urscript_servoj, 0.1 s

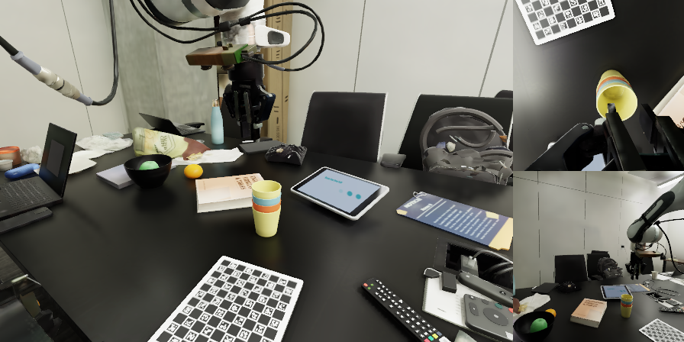R joints 9 17 -11 -112 2 132 5, 625 -17 293, 6 -3 -100, 14 99 -2, 29. Camera 157 -366 427, 76 54 -36, 58 -82 -1
servoj([0.1523, 0.2965, -0.1844, -1.9537, 0.0398, 2.3069, 0.0863])
rq_move(170)

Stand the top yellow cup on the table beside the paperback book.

servoj([0.1992, 0.6084, -0.1861, -1.6089, -0.0047, 2.2059, 0.2046])
rq_move(169)
